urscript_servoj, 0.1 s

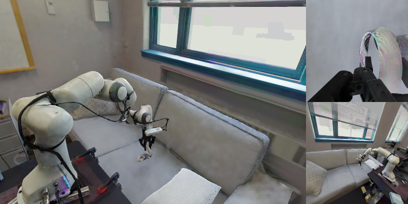R joints 18 76 -7 -74 -8 138 -57, 609 103 128, -16 -25 -96, -97 21 10, 35. Camera -68 -651 1036, 62 65 -44, 73 -68 3
servoj([0.3130, 1.3321, -0.1146, -1.2829, -0.1472, 2.4049, -0.9875])
rq_move(146)

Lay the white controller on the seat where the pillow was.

servoj([0.2044, 1.4500, -0.0903, -1.1474, -0.1143, 2.4223, -1.0013])
rq_move(254)
